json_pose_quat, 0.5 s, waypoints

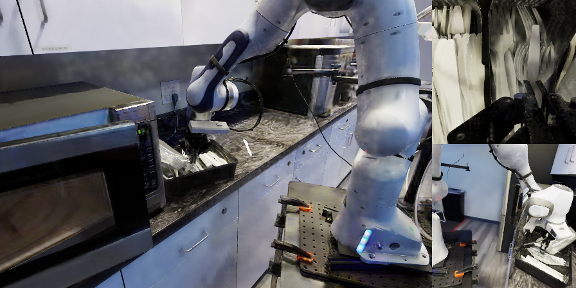R 554 -150 58, 14 12 -98, 74 65 18, 9. Camera 232 618 497, 26 -87 -41, -96 -28 -1
{"arm": {"position": [0.554, -0.150, 0.058], "rotation": [0.038, 0.413, 0.906, 0.082], "gripper": 0.009}}

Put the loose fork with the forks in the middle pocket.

{"arm": {"rotation": [0.037, 0.411, 0.908, 0.080], "gripper": 0.024}}
